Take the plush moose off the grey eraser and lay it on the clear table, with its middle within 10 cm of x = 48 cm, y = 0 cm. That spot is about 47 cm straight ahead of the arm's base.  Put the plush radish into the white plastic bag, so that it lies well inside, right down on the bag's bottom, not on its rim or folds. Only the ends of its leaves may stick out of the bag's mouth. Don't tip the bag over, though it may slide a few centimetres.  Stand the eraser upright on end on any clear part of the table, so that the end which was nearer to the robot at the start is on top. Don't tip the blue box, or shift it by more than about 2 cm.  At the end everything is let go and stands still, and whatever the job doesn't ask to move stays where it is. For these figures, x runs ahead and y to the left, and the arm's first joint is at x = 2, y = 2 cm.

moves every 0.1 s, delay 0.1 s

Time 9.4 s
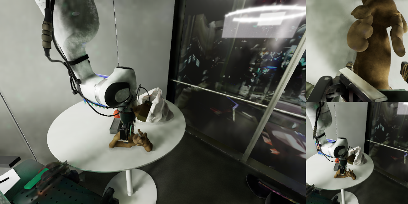C526 R475612372500600500483500402078e440458307

R500498499
R500498499
R500498499
R500498499
R499498499
R499498499
R499498499
R499498499
R499498499
R499498499
R499498499
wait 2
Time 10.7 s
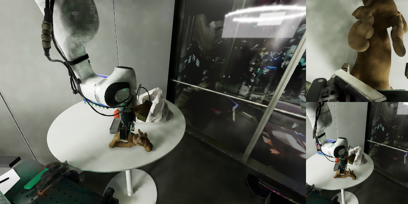C526 R475612372500600500483500402084e440458307

hold
hold
R500480499
R500459499
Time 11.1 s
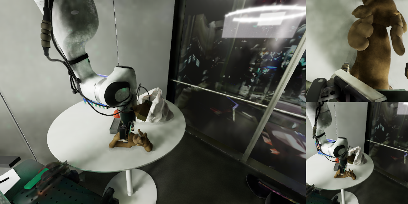C526 R475611372500600500483500401084e439457306

R498442506
R496433514
R489439529502503501479
R484449542503506502479
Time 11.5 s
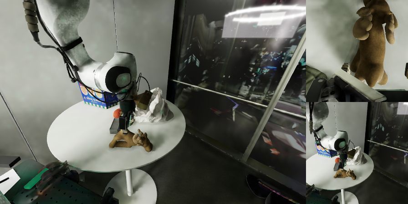C526 R474597374499600499484499401082e436453297

R478470558504513508482
R474488571506520513493
R473504580507526518500
R474515586508530520500
